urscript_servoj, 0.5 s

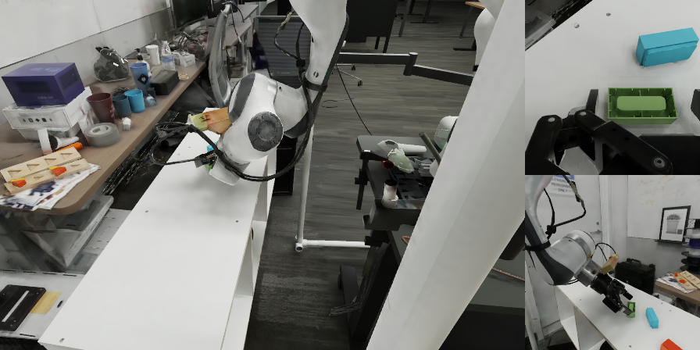R joints 5 41 5 -114 -99 134 -34, 643 -21 33, 50 -62 -61, -78 -63 0, 88. Camera 417 652 497, 11 -79 -60, -99 -14 0
servoj([0.0786, 0.7137, 0.0820, -1.9888, -1.7344, 2.3336, -0.5892])
rq_move(1)

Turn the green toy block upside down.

servoj([0.0842, 0.7547, 0.0773, -1.9604, -1.7486, 2.3311, -0.5688])
